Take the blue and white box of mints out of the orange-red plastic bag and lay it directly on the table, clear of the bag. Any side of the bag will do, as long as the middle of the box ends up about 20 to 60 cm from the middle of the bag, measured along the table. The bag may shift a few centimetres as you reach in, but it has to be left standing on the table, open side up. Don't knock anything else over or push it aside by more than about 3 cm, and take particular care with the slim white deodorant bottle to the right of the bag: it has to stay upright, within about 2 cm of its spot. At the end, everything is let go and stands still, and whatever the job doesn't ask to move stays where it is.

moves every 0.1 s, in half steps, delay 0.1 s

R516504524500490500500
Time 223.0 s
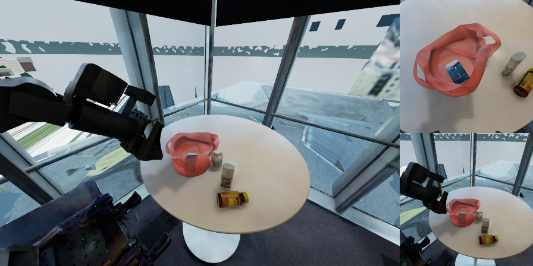C532 R465565325550567555574500433073

R530506550498480501500
R543514570497470504500
R543530575494464505500
R536530567494464505500
R535526569495462504500
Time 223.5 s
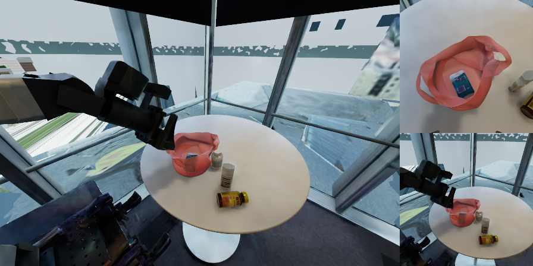C532 R473566337542567561583500444073

R539522572495460504500
R535524569495462504500
R533538564492462506500
R531548565490462507500
R533552564489464505500
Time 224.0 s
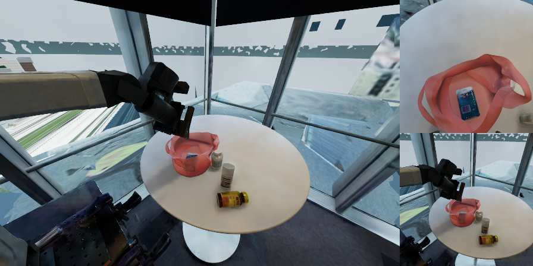C532 R481566350529568567592500460073

R529570555486466507500
R523582549481470507500
R522586545479472508500
R514596533477478509500
R507596523478484506500
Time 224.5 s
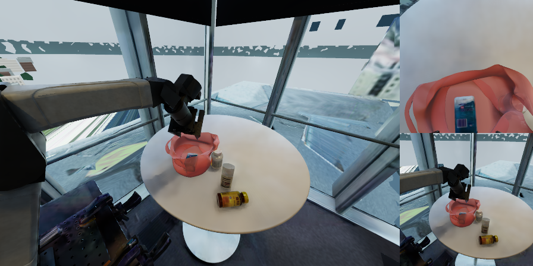C532 R489578361515575564597500477073

R497590517478488506500
R493582514480490505500
R492562511485492505500
R491558504485494505500
R493554503484496503500
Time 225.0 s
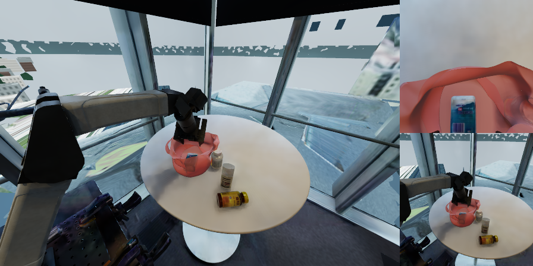C532 R490588363511580559598501481073

R492558502484496503500
R490560503484496503500
R489560501485496505500
R489558501485496505500
R489556501485496505500
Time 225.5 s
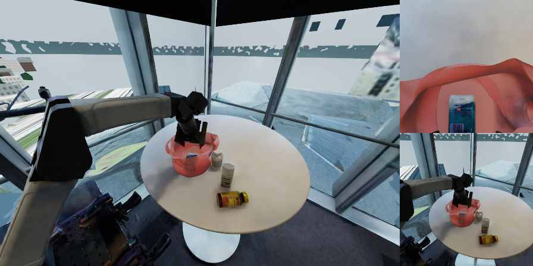C532 R491592363510582556598501481073

R489554501485496505500
R487546502487496504500
R489542501488496503500
R488538499490496503500
R488536499490496503500
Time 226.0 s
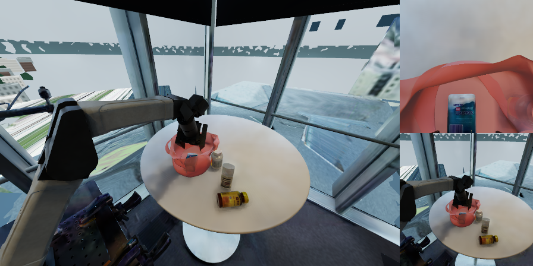C532 R491594363510583554598501481073

R487536500490496503500
R487536500491496504500
R488536499491498504500
R492530497493498503500
R495518494
R497508493
